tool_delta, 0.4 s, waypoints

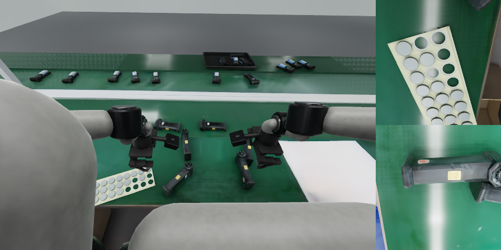R 243 446 291, 0 100 2, 1 -2 100, 89. L -135 455 283, -3 100 1, 4 1 -100, 89. Base. Camera 649, 1 72 69, 100 -1 0

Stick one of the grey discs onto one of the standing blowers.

R500500500500500500499 B519500500
